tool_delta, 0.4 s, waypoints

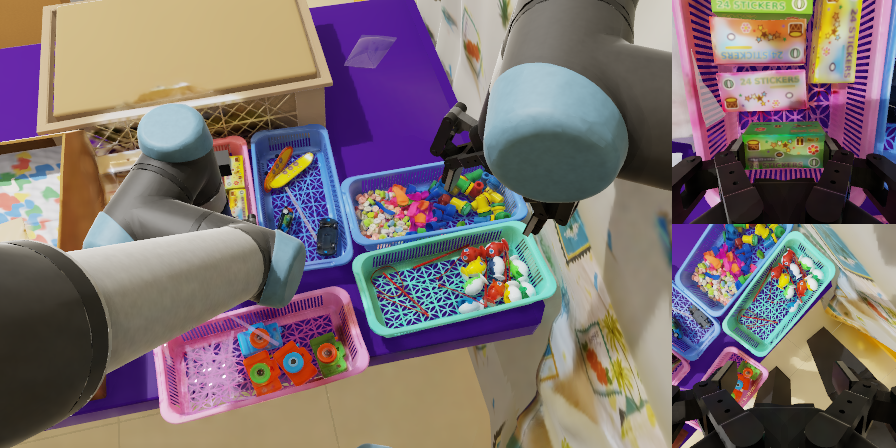R 158 505 347, -2 100 -1, 80 1 -60, 85. L -180 780 435, 0 100 0, 98 0 18, 60. Camera 806, 0 84 54, 100 0 0

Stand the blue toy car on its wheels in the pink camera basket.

R500500500 L501501494500500500509
